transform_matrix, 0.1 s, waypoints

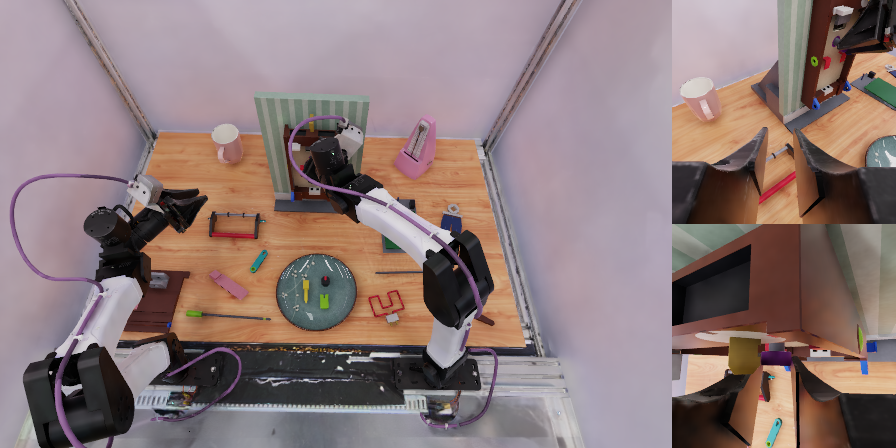R 448 -1 227, 87 24 -44, -2 -86 -51, 25. L 331 252 256, 80 -60 4, -60 -80 0, 24. Camera -120 -49 917, 50 -1 -86, 1 -100 2
right matrix: 0.496 -0.022 0.868 0.448 -0.455 -0.858 0.238 -0.001 0.740 -0.513 -0.436 0.227; gripper: 0.025
left matrix: -0.034 -0.599 0.800 0.331 0.023 -0.801 -0.598 0.252 0.999 -0.002 0.041 0.256; gripper: 0.024

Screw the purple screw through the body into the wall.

right matrix: 0.466 -0.014 0.885 0.442 -0.460 -0.858 0.229 -0.004 0.756 -0.514 -0.406 0.226; gripper: 0.000
left matrix: -0.032 -0.590 0.806 0.331 0.016 -0.807 -0.590 0.252 0.999 -0.007 0.035 0.256
